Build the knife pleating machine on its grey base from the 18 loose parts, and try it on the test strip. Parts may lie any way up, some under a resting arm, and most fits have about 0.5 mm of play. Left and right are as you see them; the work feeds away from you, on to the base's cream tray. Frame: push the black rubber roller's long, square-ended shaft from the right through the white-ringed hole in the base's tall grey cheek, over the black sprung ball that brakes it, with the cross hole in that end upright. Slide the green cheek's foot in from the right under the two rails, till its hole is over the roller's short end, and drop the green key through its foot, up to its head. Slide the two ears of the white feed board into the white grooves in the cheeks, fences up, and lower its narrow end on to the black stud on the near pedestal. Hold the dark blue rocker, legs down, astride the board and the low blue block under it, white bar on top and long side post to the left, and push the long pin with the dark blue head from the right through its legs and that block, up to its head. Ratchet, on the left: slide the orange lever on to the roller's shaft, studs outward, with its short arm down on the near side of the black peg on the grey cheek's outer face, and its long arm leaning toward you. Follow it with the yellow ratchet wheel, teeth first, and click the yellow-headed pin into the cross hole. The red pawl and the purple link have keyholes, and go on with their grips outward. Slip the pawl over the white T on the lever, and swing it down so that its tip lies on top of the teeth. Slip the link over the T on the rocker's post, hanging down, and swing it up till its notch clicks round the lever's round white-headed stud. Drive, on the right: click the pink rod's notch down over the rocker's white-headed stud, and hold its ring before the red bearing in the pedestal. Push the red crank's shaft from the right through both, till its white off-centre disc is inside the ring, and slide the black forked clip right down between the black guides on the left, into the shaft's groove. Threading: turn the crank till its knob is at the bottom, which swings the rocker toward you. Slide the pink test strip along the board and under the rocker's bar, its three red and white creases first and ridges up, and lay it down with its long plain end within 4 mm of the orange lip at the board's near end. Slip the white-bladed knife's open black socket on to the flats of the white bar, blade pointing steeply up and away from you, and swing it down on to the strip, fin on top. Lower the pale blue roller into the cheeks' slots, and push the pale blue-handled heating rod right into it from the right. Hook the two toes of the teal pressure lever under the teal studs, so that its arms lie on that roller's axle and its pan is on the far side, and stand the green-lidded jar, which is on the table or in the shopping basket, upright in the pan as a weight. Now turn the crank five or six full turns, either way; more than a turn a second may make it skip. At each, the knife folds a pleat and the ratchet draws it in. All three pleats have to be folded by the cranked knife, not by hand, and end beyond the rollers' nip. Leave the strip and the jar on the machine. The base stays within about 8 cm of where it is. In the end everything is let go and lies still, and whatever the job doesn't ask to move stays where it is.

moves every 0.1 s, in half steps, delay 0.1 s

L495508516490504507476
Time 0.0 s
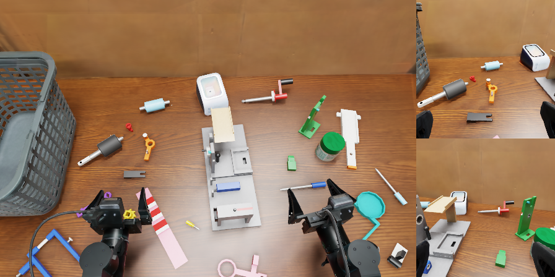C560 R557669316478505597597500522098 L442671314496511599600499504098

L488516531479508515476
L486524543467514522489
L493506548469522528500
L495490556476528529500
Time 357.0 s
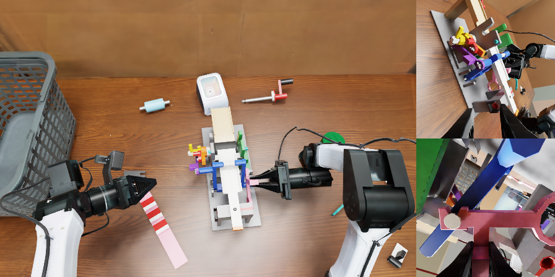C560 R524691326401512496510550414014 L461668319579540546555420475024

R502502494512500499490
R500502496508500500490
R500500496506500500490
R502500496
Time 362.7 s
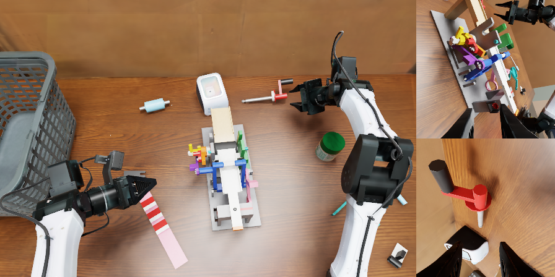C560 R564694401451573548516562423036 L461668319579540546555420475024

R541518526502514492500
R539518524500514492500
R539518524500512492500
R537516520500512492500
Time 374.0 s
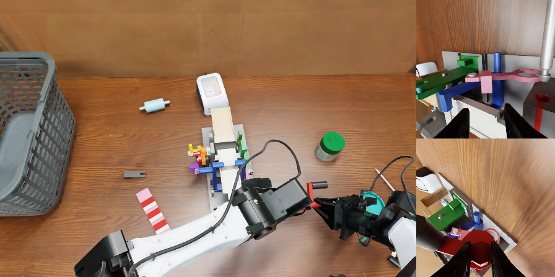C560 R568695312438559552507570429019 L525677317509581559509558419031

hold
L503520514
L503536526500498502500
L501542528
L491544526496498506500
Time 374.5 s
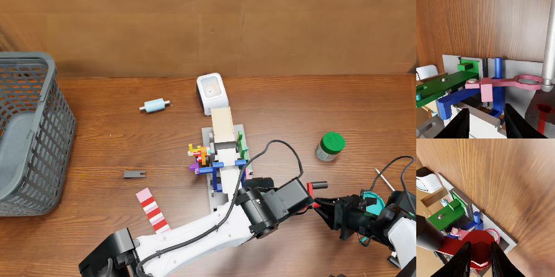C560 R568695312438559552507570429019 L527681318509580559509558419031

L487538527
L489538523
L489534517
L487534511
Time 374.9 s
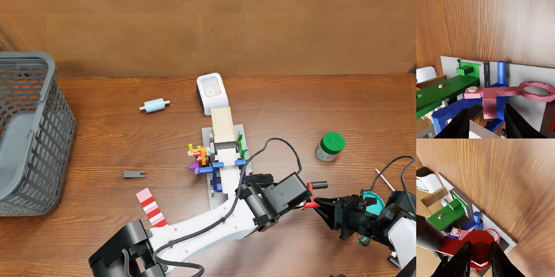C560 R568695312438559552507570429019 L528684322508580560509559420031

L487534511
L484538509494500504500
L484540509494500504500
L482540507494500504500
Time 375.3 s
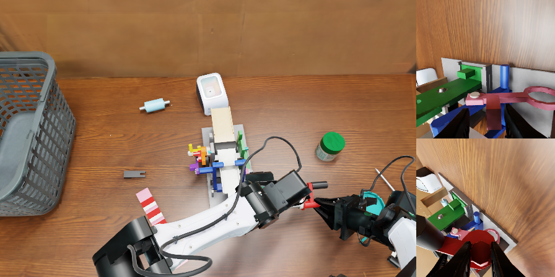C560 R568695312438559552507570429019 L528685324509579561510560420031

L482536505494500504500
L482532501494500504500
L482528499494500504500
L482526497492500504500
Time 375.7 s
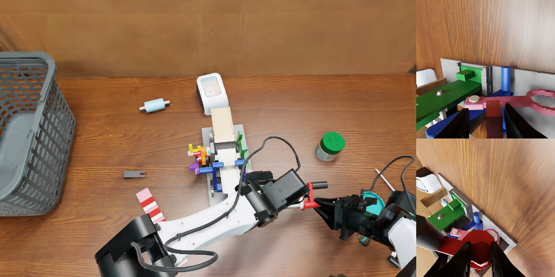C560 R568695312438559552507570429019 L528687325508579561509560421031

L484526497492500504500
L484526499494500504500
L486522497494500502500
L494514496
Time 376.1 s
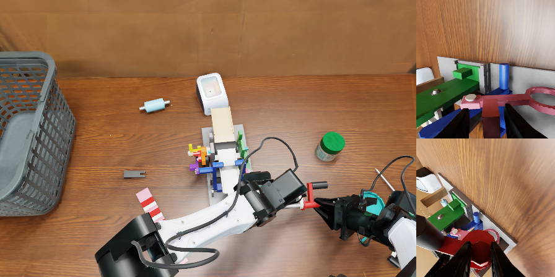C560 R568695312438559552507570429019 L526689325507580559508559419031

L500504498
hold
hold
hold
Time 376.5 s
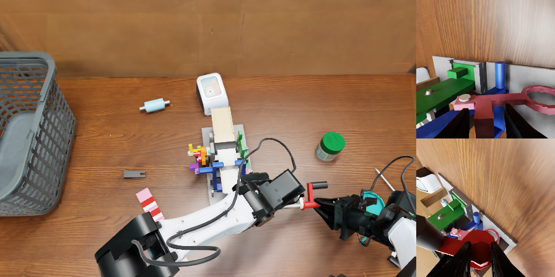C560 R568695312438559552507570429019 L526690325507581558508558419031

hold
L498498502500500500478
L498500500500500500478
L500498500500500500490
